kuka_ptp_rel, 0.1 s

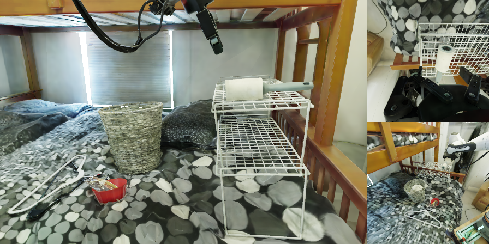R joints 29 7 -26 -94 -14 123 54, 698 -6 493, 37 -23 -90, 70 71 10, 88. Camera 221 -485 507, 57 77 -30, 80 -60 -1

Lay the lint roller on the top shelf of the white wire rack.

PTP_REL {A1 0.23, A2 0.07, A3 -0.27, A4 0.07, A5 0.07, A6 0.01, A7 -0.02}
